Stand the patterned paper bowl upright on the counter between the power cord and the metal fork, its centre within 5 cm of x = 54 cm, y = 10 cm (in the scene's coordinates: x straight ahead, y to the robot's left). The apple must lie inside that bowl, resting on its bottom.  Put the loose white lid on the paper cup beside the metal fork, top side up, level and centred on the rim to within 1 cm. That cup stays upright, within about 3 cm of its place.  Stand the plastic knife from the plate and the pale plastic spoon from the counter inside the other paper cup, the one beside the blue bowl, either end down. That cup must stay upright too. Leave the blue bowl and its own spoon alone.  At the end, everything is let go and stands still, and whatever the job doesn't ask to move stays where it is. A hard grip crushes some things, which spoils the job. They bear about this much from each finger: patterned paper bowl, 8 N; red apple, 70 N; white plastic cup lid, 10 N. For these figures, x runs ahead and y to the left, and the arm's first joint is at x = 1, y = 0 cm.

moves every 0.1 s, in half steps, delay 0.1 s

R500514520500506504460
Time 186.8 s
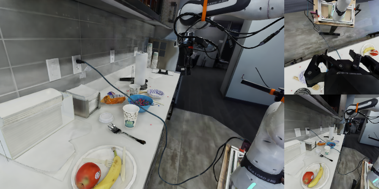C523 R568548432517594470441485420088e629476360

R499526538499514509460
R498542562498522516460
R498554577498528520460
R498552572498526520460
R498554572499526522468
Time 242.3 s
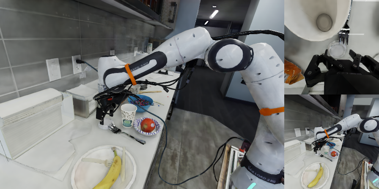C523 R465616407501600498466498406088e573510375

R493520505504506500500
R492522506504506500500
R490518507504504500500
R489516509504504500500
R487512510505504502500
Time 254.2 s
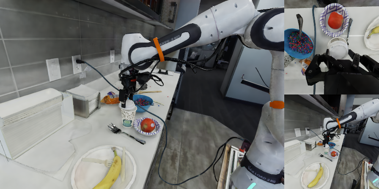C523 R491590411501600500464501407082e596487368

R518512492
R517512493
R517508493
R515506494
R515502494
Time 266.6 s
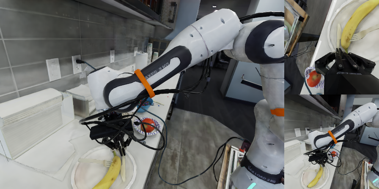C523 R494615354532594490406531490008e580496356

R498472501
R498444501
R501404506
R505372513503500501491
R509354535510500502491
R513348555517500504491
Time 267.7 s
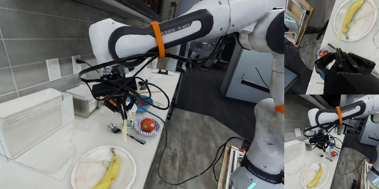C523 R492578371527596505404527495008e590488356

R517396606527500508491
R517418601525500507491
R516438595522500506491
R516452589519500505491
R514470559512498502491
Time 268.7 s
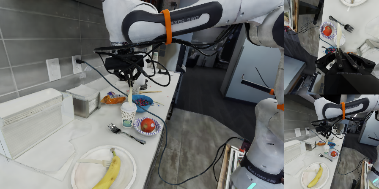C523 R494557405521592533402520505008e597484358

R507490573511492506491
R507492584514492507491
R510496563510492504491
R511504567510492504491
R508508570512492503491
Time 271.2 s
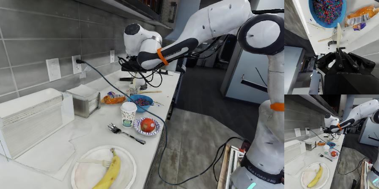C523 R497559476509571570400504509008e593489370

R491500541508496503492
R491500536508496503492
R492500532505496502492
R492498527505496502492
R494498527505496502492
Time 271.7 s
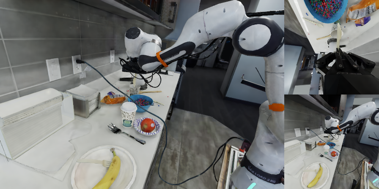C523 R497560482508568573400502509008e591491372

R493498525506496504492
R493498525504496505492
R493500518
R495498513
R495498509
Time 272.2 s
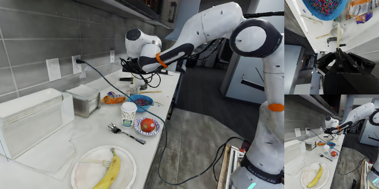C523 R497560486508566574400501509008e590492373

R494496507
R493496505
R493498505
R495498504
hold
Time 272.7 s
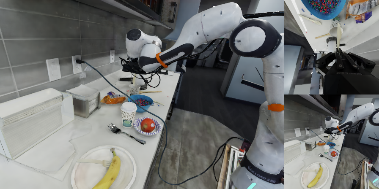C523 R496560486506566575400500509008e590492373

hold
hold
hold
hold
hold
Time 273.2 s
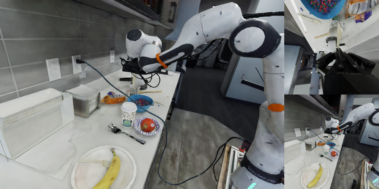C523 R496559487506566575400499508008e590492373

hold
hold
hold
hold
hold
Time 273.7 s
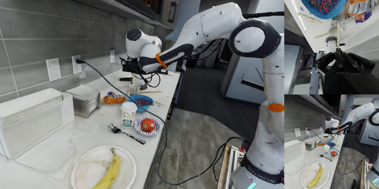C523 R496559487506566575400500508008e590492373

hold
R504504524
R507508551
R506510580
R501514600
R497514595
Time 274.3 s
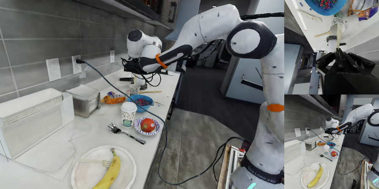C523 R498560493507565576400501508008e589494375

R493524586
R488532575
R484548550
R485558530
R486566513
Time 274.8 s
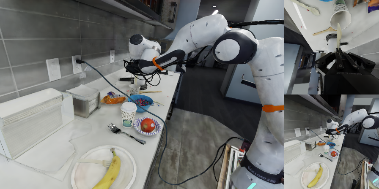C523 R499565506507565576400502507008e585500382

R487566501
R490566498
R496566495500504504492
R499562494502504504492
R501556491502504506492
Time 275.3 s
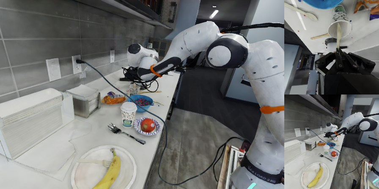C523 R497578506507566575400503506008e582505384

R501546491502504506492
R501530493501504506492
R504524494501502506492
R505520496
R507522495
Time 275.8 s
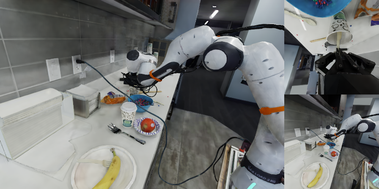C523 R497585505507566575400503507008e579507385

R506524493
R503524492
R503524492
R503520492
R504514494
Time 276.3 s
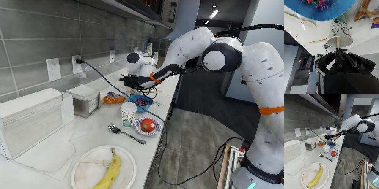C523 R497589505507566575400503506008e579508385

R505508496
R505504496
R505504496
R505504496
R505502496
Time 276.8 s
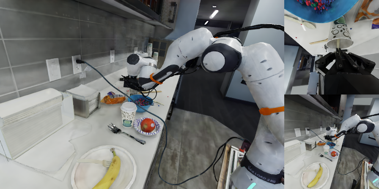C523 R497590505506566575400501507008e579508385

R503500497
R503496497
R503496497
R503496497
R503496497
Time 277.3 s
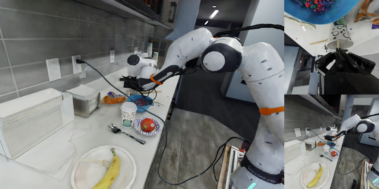C523 R497591504506566575400500508008e579508385

hold
hold
hold
hold
hold
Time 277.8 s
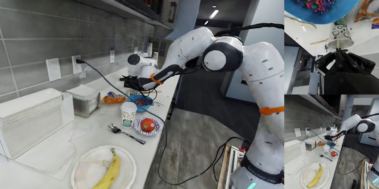C523 R498590504506566575400500508008e579508384

hold
R498500501499500498524
R498500501499500498524
R498500501499500498523
R498500501499500498514
hold
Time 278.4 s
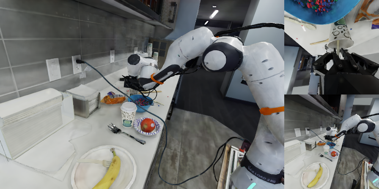C523 R498590504506566575400500508029e579508384

hold
hold
R497474488
R495450474
R506420454497506503500
R518400436494512507500
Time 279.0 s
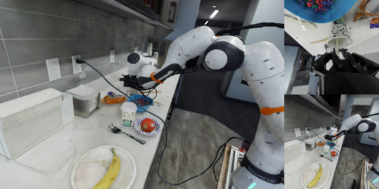C523 R497587503506565576400500507032e580506383

R546426439489522515500
R571458446484532524500
R587494459480538530500
R593514469479542533500
R592520476479542533500
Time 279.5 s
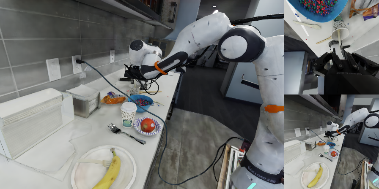C523 R503574496509570571403490522032e587496378

R589520480480544535500
R585516479481544536500
R582514478481544536500
R580512479481544536500
R576512481481544538500
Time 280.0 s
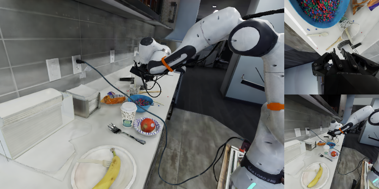C523 R518577493511580560415476547032e595491377

R575512481481544538500
R573510482484544539500
R571510483484544539500
R571510483484544539500
R569510484484544539500
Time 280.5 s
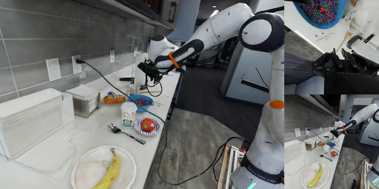C523 R532579491509588547437468571032e602486376

R570510486484544539500
R567510484485544541500
R567512484487544540500
R565514485486544539500
R563516484486544539500
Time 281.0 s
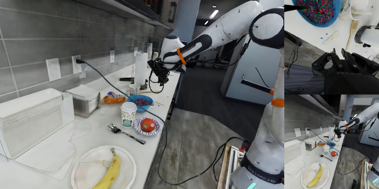C523 R544581489501593536464467587032e610483374

R558518484486546539500
R555520485486546539500
R551526487486546539500
R547530489486546539500
R541536489487548536500
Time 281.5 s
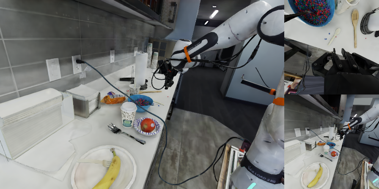C523 R554586486489596527494472596032e616480373

R537540489487546536500
R526548489487546536500
R519552490486546534500
R514538496493532525500
R509538501493530520500
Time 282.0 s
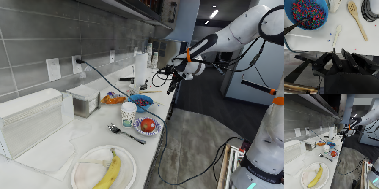C523 R559595482475594521525485596032e617480373

R504538505495528519500
R503538507495526519500
R507534512497522514500
R508530514498520512500
R508524514499518509500
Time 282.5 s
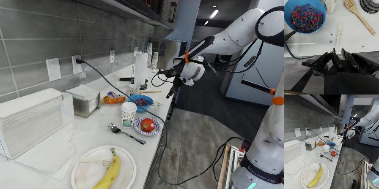C523 R559601479467592520539494592032e616481374

R506522515499516509500
R508522514499516509500
R508522514499516509500
R510522513499516509500
R509516516501512506500
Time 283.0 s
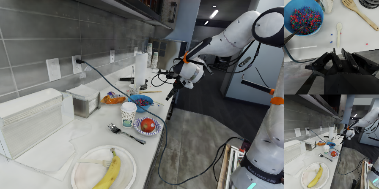C523 R559605479463591520546500589032e615482376

R509510516502510504500
R510506518503508501500
R508504518504506500500
R508504518504506500500
R507504517503506501500
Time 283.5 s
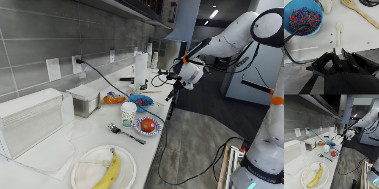C523 R559606479462590520548501588032e614482376

R508504514
R505504511
R501500508
R498500505
R495498504
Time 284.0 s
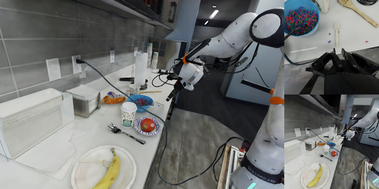C523 R561607480462590522550500587032e614482377

R495498504
R497498503
hold
hold
hold
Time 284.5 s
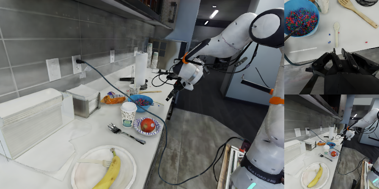C523 R560607481462590522550500587032e614483378

hold
R483514512
R466526523
R468526522
R465534526
R470536526
R473530524
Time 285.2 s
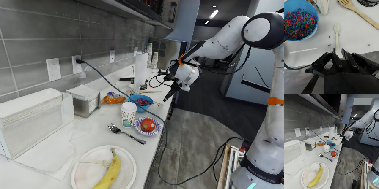C523 R556610483462590521550501587032e610485381

R479528522
R484526518
R487522514502498499500
R492514512
R491512510
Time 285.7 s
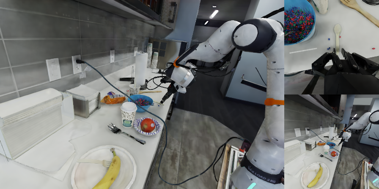C523 R552616486462590521550501587032e605489385

R493512509
R492514508
R492516508
R494514507
R496508506
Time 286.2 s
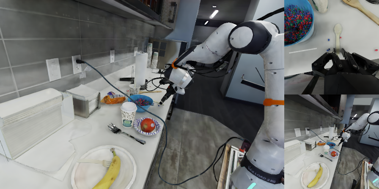C523 R551619487462590521549501587032e604491387

R498502505
R500500504
hold
hold
hold
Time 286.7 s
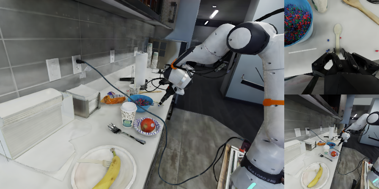C523 R551619488462590521549500587032e603492388

hold
hold
R500500500500500500468
R500498500500500500468
R499500498500500500471
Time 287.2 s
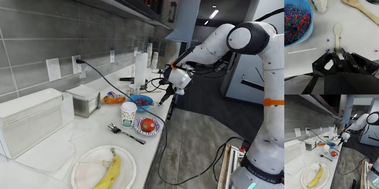C523 R551619488462590522549500587023e603492388

R501500497500500500481
R501500497500500500485
R501500497500500500485
R501474497500500500485
R501446497
R499404498502496495490
R497368497502492488490
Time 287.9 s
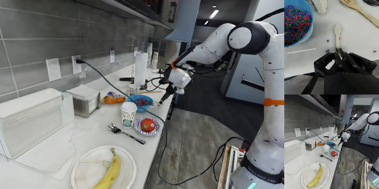C523 R550617489462590522549498587015e604491387

R490356491504486479490
R486358488504480472490
R487374486505478465490
R492390491506478463490
R496400495507478460490
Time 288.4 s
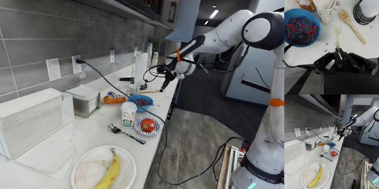C523 R547593491473593524535486593015e609485378

R497406499508478457490
R499406503510478457490
R498404505510478457490
R497408508510480457490
R495410509512480456490
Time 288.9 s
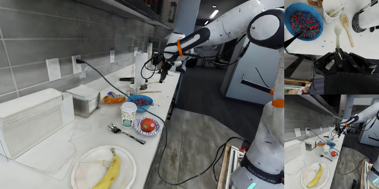C523 R543576491492596528511473596015e609483375

R492416512514480455490
R487422514515478453490
R477432518515478453490
R472440521515476453490
R463448525516476452490
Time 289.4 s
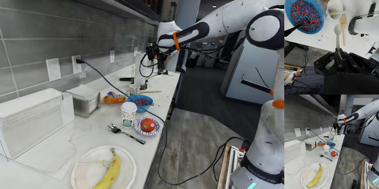C523 R538561492509593536486465593015e605484374

R458454524516476452490
R447464523516476452490
R440472521518476451490
R431482521518474451490
R426490521518476451490
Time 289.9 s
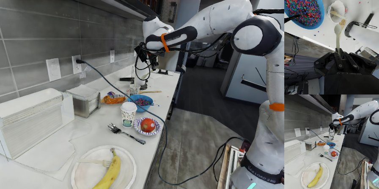C523 R527556493524585547460464585015e594490375

R450490519515484463490
R454488520514486466490
R460484519515488468490
R462478518513488470490
R469478513513492475490
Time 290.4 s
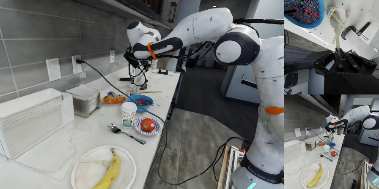C523 R515559495532576556442469576015e583499377

R472478512512492477490
R480478509511494480490
R483476507511496480490
R487476505510498483490
R487474505510498483490
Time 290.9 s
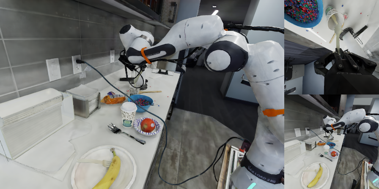C523 R508560496535572561435472571015e578505378

R489474505511498485490
R489476505511496485490
R494476502509498485490
R501474502508500488490
R505472502509502490490
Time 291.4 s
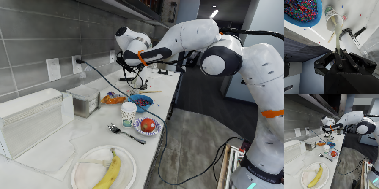C523 R505560497536569563431474568015e575509379

R507470501508504492490
R509472501508504492490
R509472501508504492490
R507478501506502493490
R504486500505502496490
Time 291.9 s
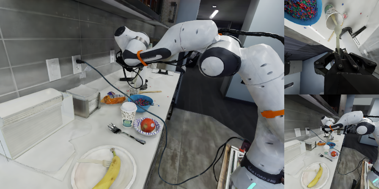C523 R505558497538567564431475568015e574510379

R503492501
hold
hold
hold
hold
